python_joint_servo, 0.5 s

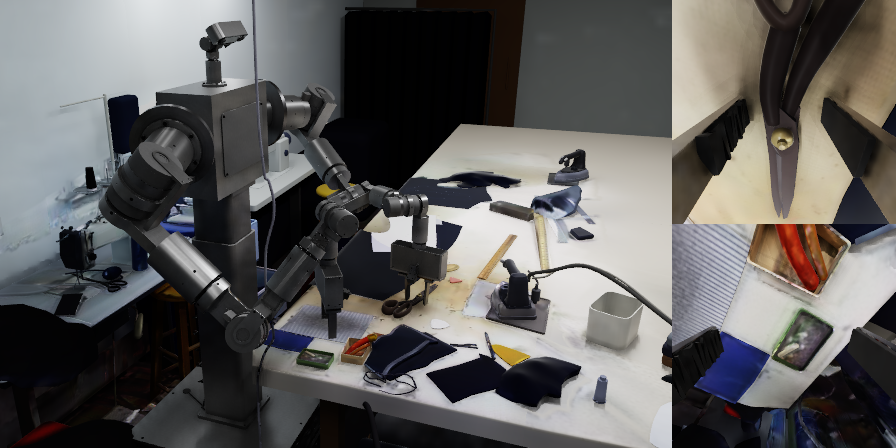R joints 138 -72 -113 -96 34 138 15, 388 -272 94, 1 0 -100, 50 -86 0, 96. L joints 33 104 -51 -40 -20 100 51, 529 102 13, 0 0 -100, -97 22 0, 53. Camera 896 -1615 886, -32 88 -34, 94 34 0
right.servo_j([2.417, -1.253, -1.972, -1.680, 0.585, 2.403, 0.262])
right.gripper.move(0.096)
left.servo_j([0.575, 1.821, -0.899, -0.693, -0.355, 1.741, 0.889])
left.gripper.move(0.053)

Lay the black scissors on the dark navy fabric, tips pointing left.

left.servo_j([0.572, 1.817, -0.891, -0.695, -0.362, 1.739, 0.886])
left.gripper.move(0.000)
